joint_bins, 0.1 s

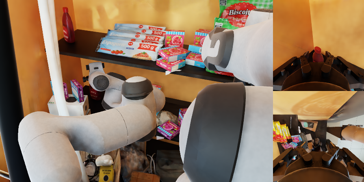R joints 0 -40 1 -153 0 113 46, 332 -215 771, 0 0 -100, -100 0 0, 85. L joints -38 94 71 -86 -156 167 23, 740 521 552, 73 55 -41, 60 -80 -1, 62. Camera -328 -134 1264, 78 29 -55, 35 -94 0

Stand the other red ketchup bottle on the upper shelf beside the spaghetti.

128 128 128 128 128 128 128 255 131 129 128 133 129 130 127 186
